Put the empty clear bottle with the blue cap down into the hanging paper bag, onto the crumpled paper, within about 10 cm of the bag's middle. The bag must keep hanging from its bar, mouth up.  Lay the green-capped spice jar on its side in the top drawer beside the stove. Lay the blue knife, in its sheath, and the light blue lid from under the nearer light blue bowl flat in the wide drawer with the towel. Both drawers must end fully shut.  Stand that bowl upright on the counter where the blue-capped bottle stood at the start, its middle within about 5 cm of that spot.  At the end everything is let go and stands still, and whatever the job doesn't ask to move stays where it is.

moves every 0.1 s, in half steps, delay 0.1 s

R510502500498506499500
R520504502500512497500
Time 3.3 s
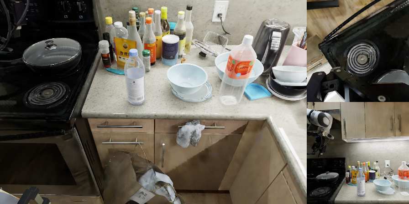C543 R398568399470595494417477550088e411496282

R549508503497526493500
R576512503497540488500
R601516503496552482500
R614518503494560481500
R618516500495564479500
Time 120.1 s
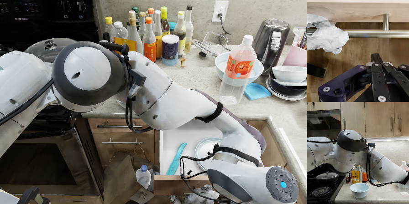C543 R570688322501597524600499498000e471562334

R523510543
R520510544
R516510543
R511514543
R512512563500502503500
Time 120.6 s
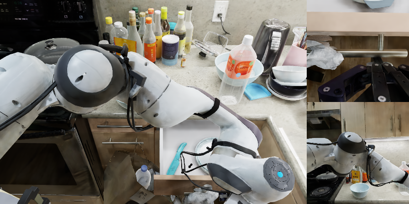C543 R571688329502597525600499498000e470564334

R510510586506502502500
R512508621512502504500
R512506651518502503500
R513504671520502502500
R513502681522502501500
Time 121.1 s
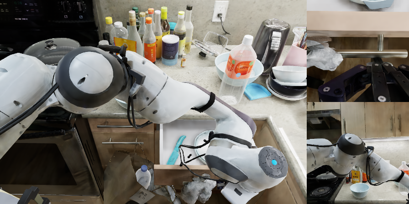C543 R572689341501596529600499498000e470565335

R513500684522502501500
R513498681523502502500
R512496676522504503500
R514496673522504503500
R515496668522504503500
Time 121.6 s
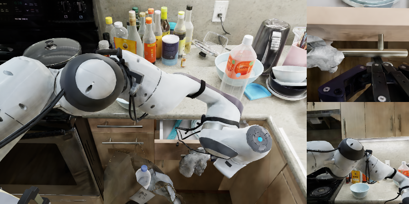C543 R572688370502592540600499499000e468569337

R516496666522502503500
R515498644518502503500
R516498622513502502500
R516500595508502503500
R515502575507504505500
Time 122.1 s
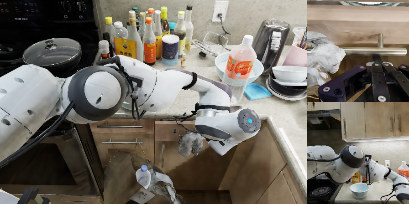C543 R573687393502588548600499499000e469576337

R513506558505504503500
R512508545
R510510537
R510510531
R507510527
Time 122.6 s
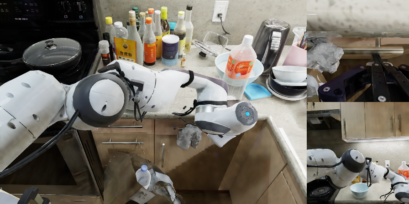C543 R574687401502587549600499498000e469580337

R506508526
R504508525
R504508525
R504508522
R503508520
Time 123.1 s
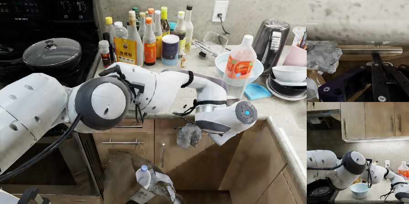C543 R574687403502587550600499498000e470582336

R503508517
R504508515
R502508514e514516483
R501504513
R499502512
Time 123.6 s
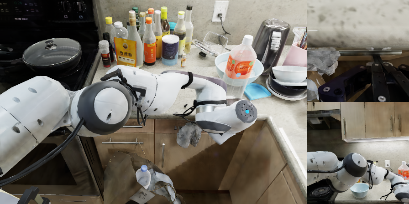C543 R575688404502587549600500496000e471584335

R499498509
R497496508
R497496508
R495496507
R497496505
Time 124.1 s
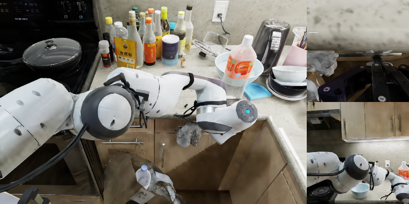C543 R575688405502587549600500497000e472585334

R497496505
R497496505
R497494505
R497494505
R497494505
R495488494
R496482482
R494462449
R493444417
R492414391500498500516
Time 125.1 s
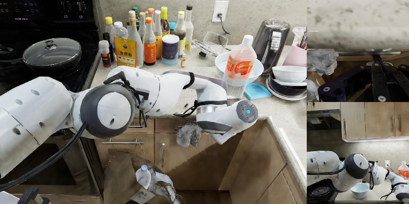C543 R576687403502587550600499496000e472582334

R484398375500498503516
R473382383499498504540
R468372394497498505534
R465378408495498507540
R462388419494500505540
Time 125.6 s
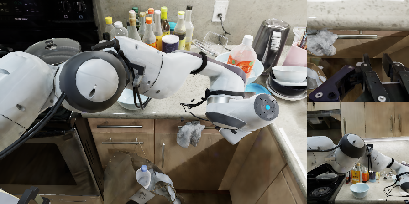C543 R579666391503585552600498497031e470563334

R465410426495500504540
R468430431495500504539
R472456436494500505535
R475474438494500505526
R481490444493500503517
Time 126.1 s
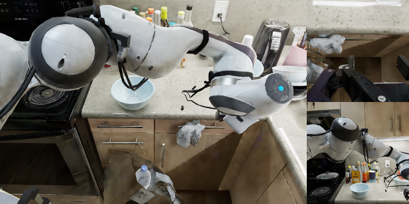C543 R576648387502585552600499497075e465549334

R483500448493500503509
R486504451493500503500
R488506452493500503500
R489504453493500503500
R490504451494500501500
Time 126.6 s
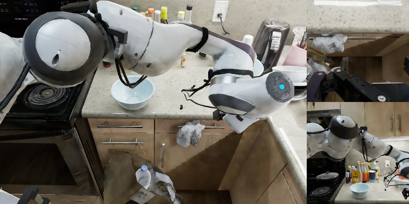C543 R575647386502586551600499497088e464547333

R490502459
R491500474
R494500488
R496498499
hold
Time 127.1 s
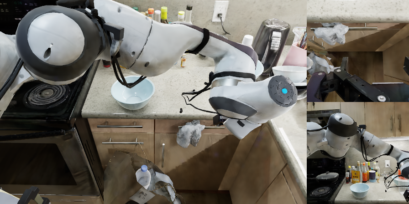C543 R574648380502587550600500497088e463545334

hold
R503502502
R506502499
R506502499
R506502499
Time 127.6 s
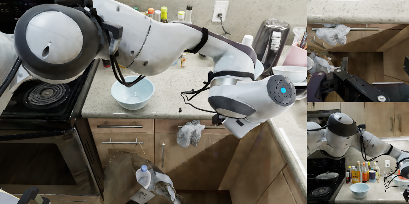C543 R573648381501587550600500497088e463545334

R506502499
R504502501
R504502501
R504502501
R504502501
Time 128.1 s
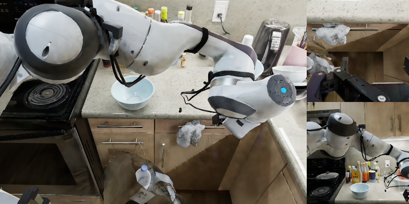C543 R573648381501587550600500497088e463545334

R504502501
R504502501
R504502501
R504502501
R503502502
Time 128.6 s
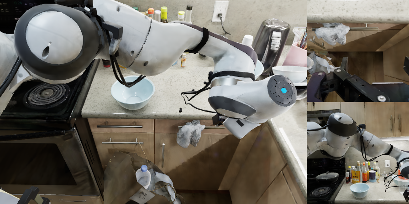C543 R574648380501587550600500497088e463545334

R503502502
R503502502
R503502502
done
